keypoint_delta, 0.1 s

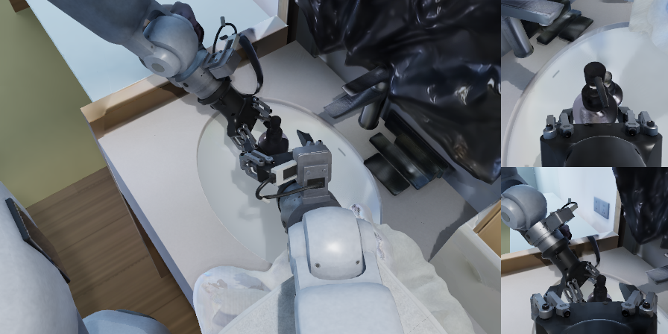R 37 662 468, -17 46 87, 98 0 19, 84. L 52 811 541, 64 73 -24, -37 2 -93, 60. Camera 821, 0 85 53, 100 0 0

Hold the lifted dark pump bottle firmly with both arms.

R503499498487502491494501502 L497484502517495536488497460
